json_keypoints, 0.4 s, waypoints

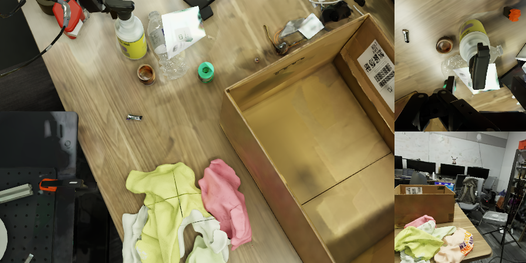R 308 513 278, 21 -1 -98, 4 100 0, 69. Camera 494 0 1089, 0 25 -97, 100 -1 0
{"arm": {"points": [283.2, 515.0, 395.5, 306.2, 468.7, 278.3, 310.0, 558.0, 277.9]}}

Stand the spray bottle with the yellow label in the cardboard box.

{"arm": {"points": [293.6, 517.4, 348.3, 316.8, 471.0, 231.2, 320.5, 560.8, 230.8]}}
